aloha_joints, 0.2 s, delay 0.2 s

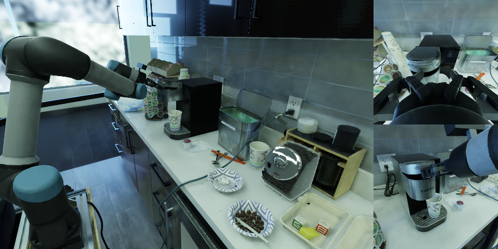R joints -143 -67 95 -175 -123 19, 587 450 318, 89 -1 -46, 0 -100 1, 75. Camera 154 -648 599, 45 80 -41, 87 -49 0
[-2.487, -1.164, 1.666, -3.063, -2.146, 0.338, 0.88]

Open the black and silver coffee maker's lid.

[-2.541, -1.196, 1.434, -2.674, -2.053, 0.377, 0.87]
